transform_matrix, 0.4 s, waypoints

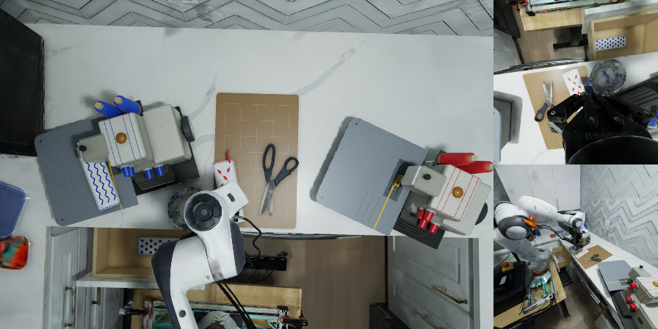R 429 14 130, -11 0 -99, 10 99 -1, 6. Camera 536 -60 1147, 3 0 -100, 7 -100 0
matrix: -0.989 0.103 -0.105 0.429 0.104 0.995 0.003 0.014 0.105 -0.008 -0.994 0.130; gripper: 0.006

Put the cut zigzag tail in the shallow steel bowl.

matrix: -0.943 -0.333 -0.003 0.426 -0.333 0.943 0.001 0.100 0.002 0.002 -1.000 0.088; gripper: 0.000
